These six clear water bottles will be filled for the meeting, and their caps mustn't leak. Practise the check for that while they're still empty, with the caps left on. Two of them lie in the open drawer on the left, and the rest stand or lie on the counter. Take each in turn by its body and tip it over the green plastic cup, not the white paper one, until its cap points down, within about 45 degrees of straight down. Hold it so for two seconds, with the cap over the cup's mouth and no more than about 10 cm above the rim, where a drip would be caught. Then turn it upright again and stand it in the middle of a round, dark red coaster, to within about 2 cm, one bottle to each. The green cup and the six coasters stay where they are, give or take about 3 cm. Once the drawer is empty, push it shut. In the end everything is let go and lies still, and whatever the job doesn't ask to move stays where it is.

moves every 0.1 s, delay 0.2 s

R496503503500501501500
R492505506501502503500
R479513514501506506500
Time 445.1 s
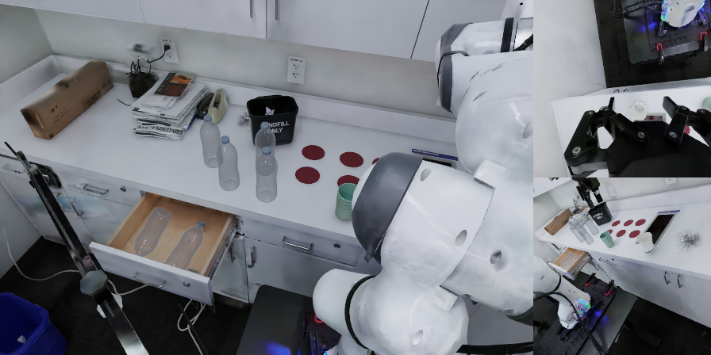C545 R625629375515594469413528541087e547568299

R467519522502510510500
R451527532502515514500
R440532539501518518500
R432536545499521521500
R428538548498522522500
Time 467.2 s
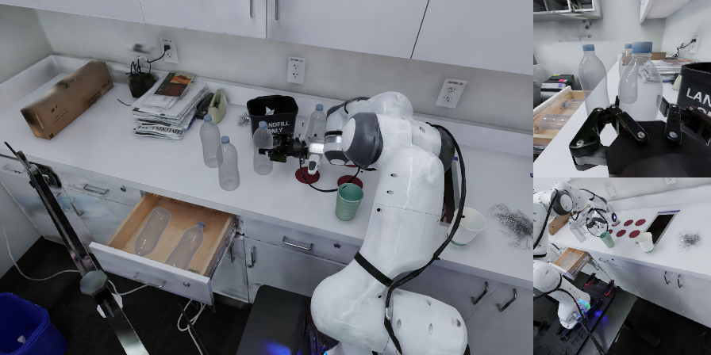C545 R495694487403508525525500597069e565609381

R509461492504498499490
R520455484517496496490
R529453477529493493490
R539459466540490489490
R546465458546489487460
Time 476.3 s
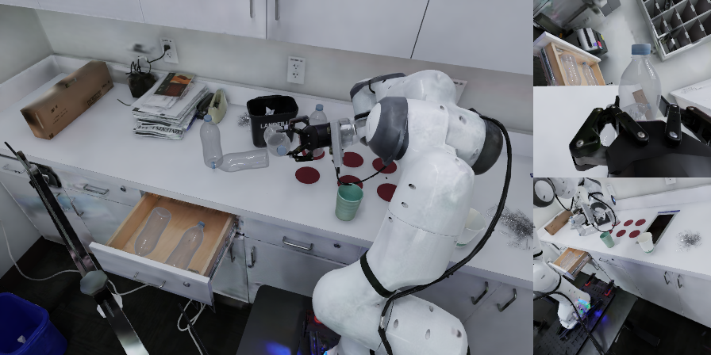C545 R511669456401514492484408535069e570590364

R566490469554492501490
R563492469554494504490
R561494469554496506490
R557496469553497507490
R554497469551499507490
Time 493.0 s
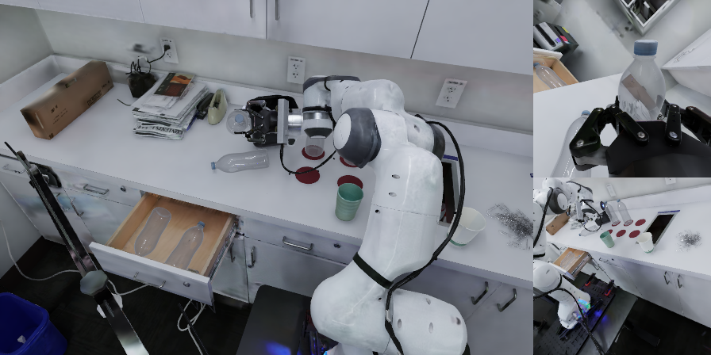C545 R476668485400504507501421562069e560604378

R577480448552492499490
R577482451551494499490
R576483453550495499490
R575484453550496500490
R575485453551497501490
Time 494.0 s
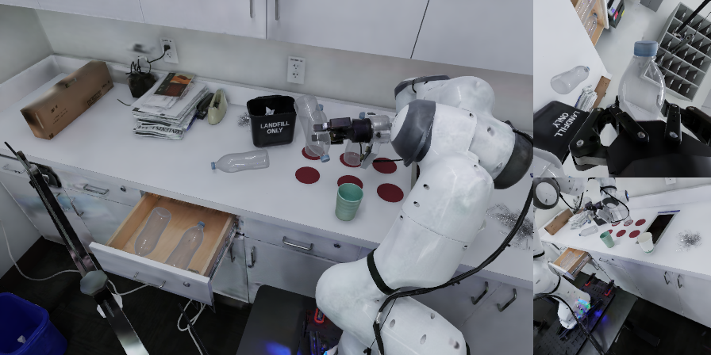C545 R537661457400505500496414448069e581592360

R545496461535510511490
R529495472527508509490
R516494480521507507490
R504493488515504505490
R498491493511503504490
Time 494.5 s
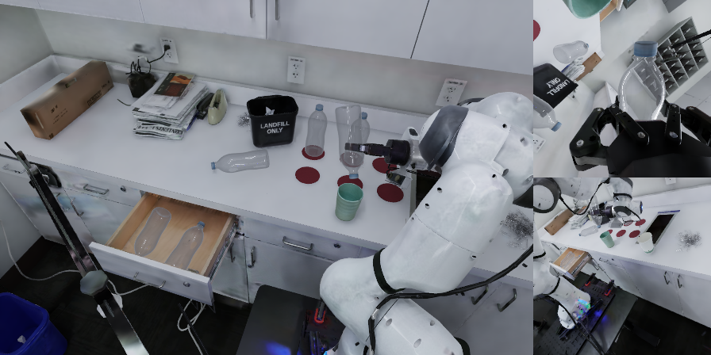C545 R559662443401492510497440420069e590592354

R496490495509502503490
R496490496507502503490
R496491496507502503490
R496491496507502503490
R497492497505502502490
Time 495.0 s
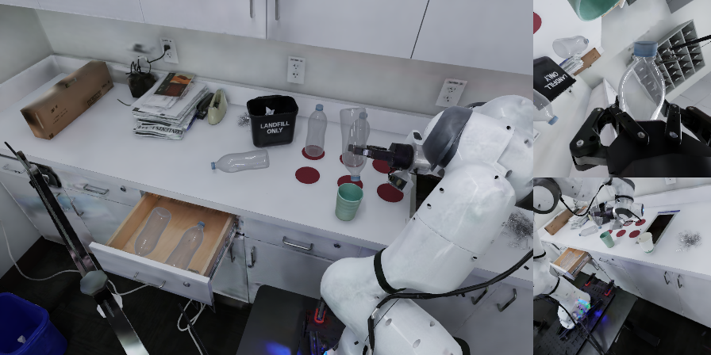C545 R560662442401490511497445416069e591592353

R498493498503502502490
R499494498
R499495498
R500497499
hold
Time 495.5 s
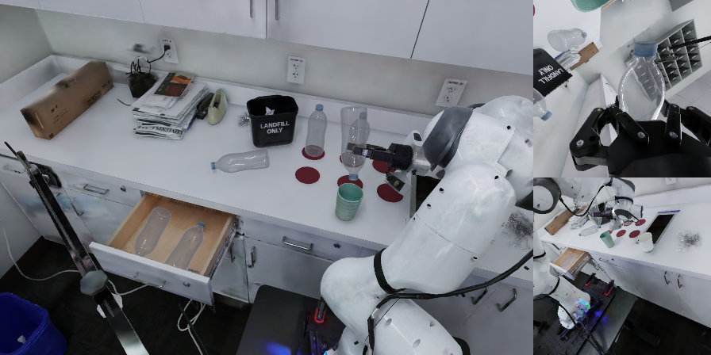C545 R560660441402486512497449414069e591592353

hold
hold
R500502501
R500502501
R500502501
R500502502
R500502502
R500502502
R500502502
R501502502
R501502502
R501501502
R500501501
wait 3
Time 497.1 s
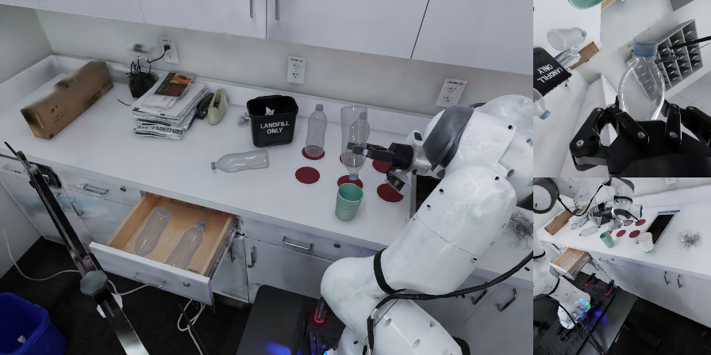C545 R559660441402487512496450414069e591591352

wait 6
R504500503497501500490
R507501505494502501490
R516502512486504502490
R524502517480507504490
R536504525470509507490
R545506530463511510490
R551508534458512513490
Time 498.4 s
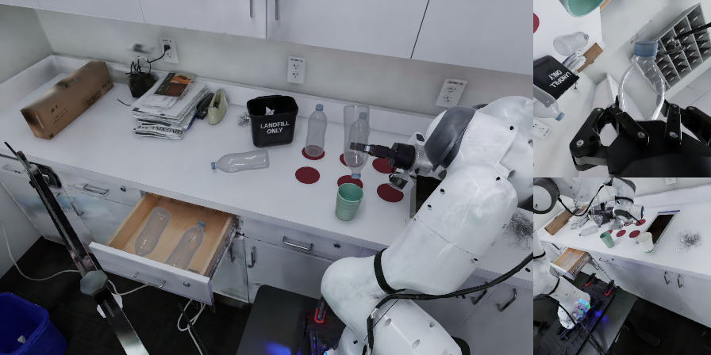C545 R563660444403487519494436423069e592592352

R553510536455512515490
R552511537453512516490
R550512538452511518490
R546512539452510519490
R543513539452510520490
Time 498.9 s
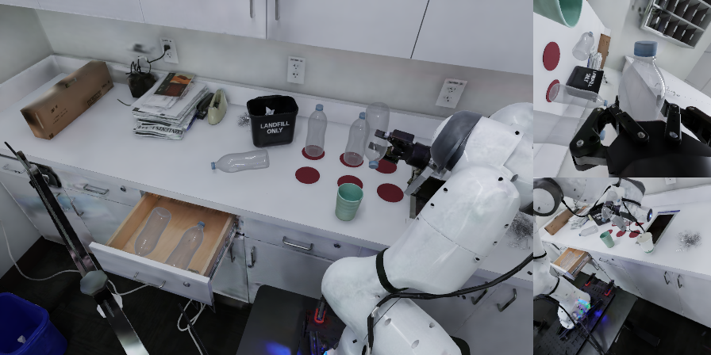C545 R582664457411487543500404471069e595594352

R537515539452509521490
R533517540452508522490
R528519540453508523490
R526520540453508523490
R524522539453509523490
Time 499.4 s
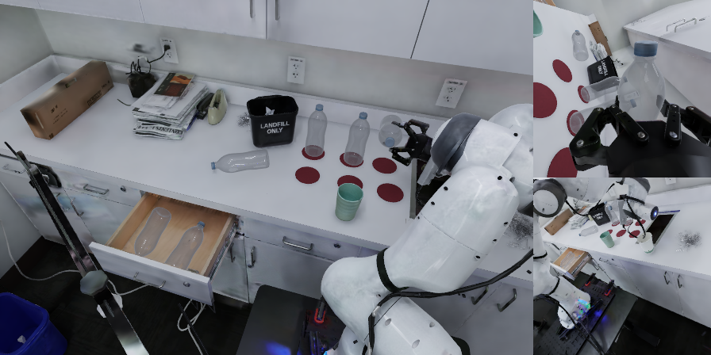C545 R597668471420496560527409530069e596596354

R524523538453510524490
R522524537454511525490
R521526536455512525490
R518528532459512524490
R516529528462511522490
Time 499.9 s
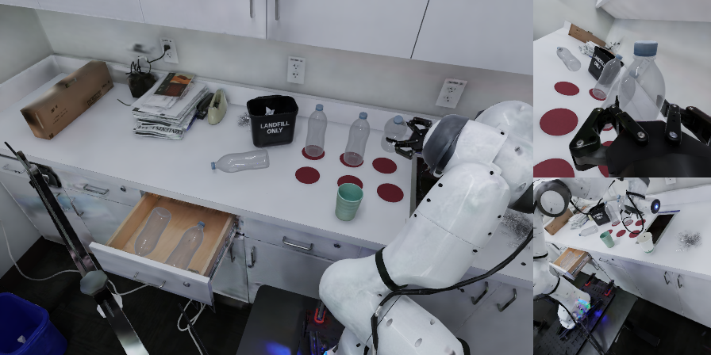C545 R606676484428511569558454568069e595600358

R512533521472508516490
R509537516481505510490
R506536510489501504490
R504534507494499501490
R503527504497498499490
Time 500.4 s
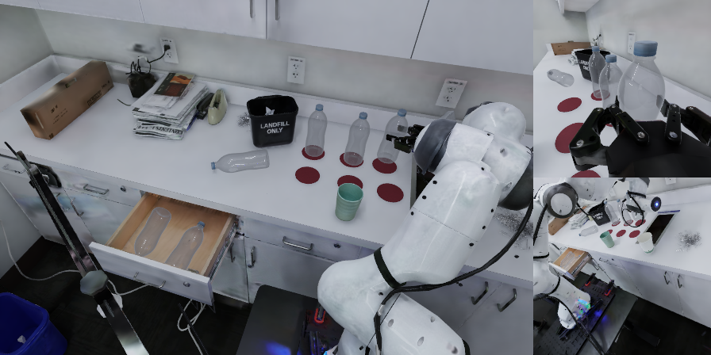C545 R611686492434520572573498568069e595605364

R502522503498498498490
R501514502498498498490
R500509502498498498490
R500505502499498497490
R500504501499498497490
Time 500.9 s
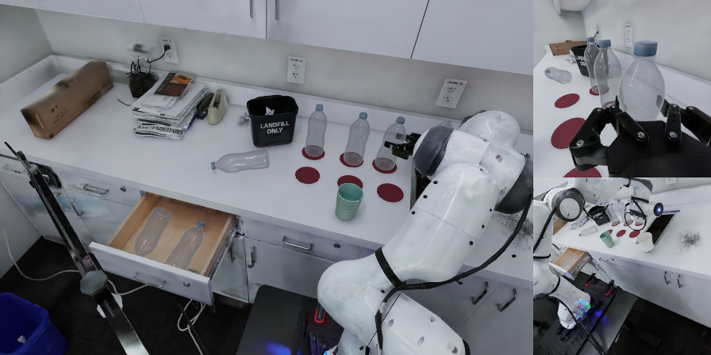C545 R612694493434520572574502567069e597611366

R500504501499498497490
R499505501498498497490
R499505500499498498490
R498504500
R499503500
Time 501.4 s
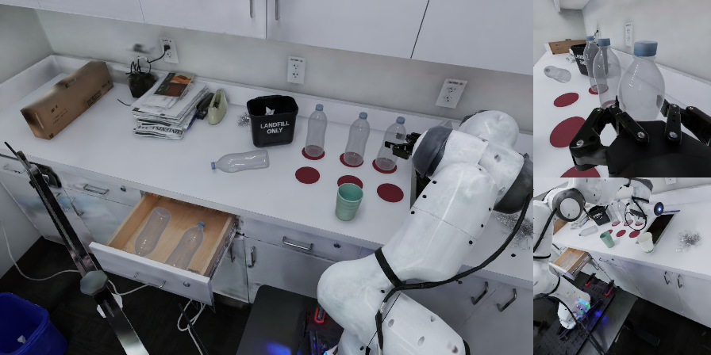C545 R612694493434521572574501568069e597611367

R500502499
R500502499
R500502499
R500502498
R501502498500499500518
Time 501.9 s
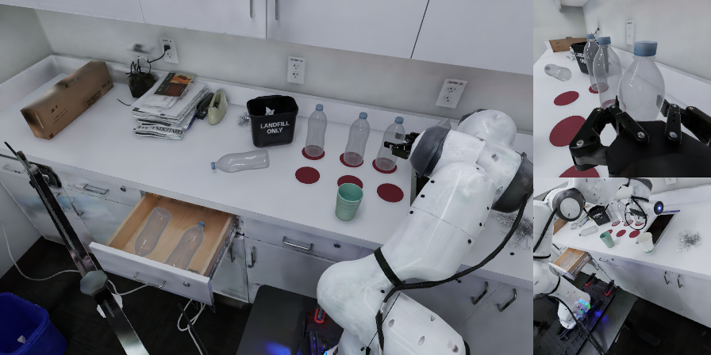C545 R612694494433522571573500568069e596612367

R501502497500499500518
R501502498499500500518
R501500498500500500513
R503495496
R505491494
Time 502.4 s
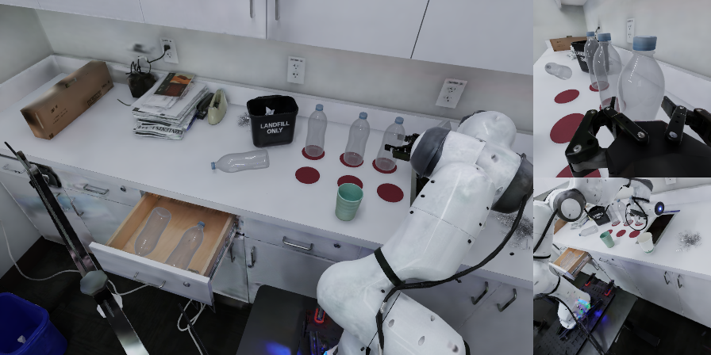C545 R612696493433523571573501569085e597612367

R515485483
R523480472
R530471458500501499500
R532463447498502497500
R507464443494497492500
